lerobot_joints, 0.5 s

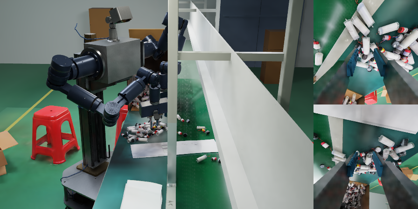R joints 152 -108 25 77 67 -100 -58, 284 -7 100, -19 25 -95, -61 -79 -9, 31. L joints -51 111 -147 111 -143 -37 109, 237 158 88, -1 1 -100, -28 -96 -1, 31. Camera 1254 -1414 842, -53 78 -34, 83 56 0
{"right_j1.pos": 152.3, "right_j2.pos": -107.7, "right_j3.pos": 24.7, "right_j4.pos": 77.0, "right_j5.pos": 67.0, "right_j6.pos": -99.6, "right_j7.pos": -58.2, "right_grip.pos": 34, "left_j1.pos": -51.4, "left_j2.pos": 110.8, "left_j3.pos": -146.6, "left_j4.pos": 111.5, "left_j5.pos": -142.7, "left_j6.pos": -37.0, "left_j7.pos": 108.6, "left_grip.pos": 34}

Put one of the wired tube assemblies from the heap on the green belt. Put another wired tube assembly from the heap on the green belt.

{"right_j1.pos": 152.1, "right_j2.pos": -107.2, "right_j3.pos": 18.3, "right_j4.pos": 84.3, "right_j5.pos": 74.1, "right_j6.pos": -104.8, "right_j7.pos": -65.2, "right_grip.pos": 32, "left_j1.pos": -51.4, "left_j2.pos": 110.8, "left_j3.pos": -146.6, "left_j4.pos": 111.5, "left_j5.pos": -142.7, "left_j6.pos": -37.0, "left_j7.pos": 108.6, "left_grip.pos": 32}
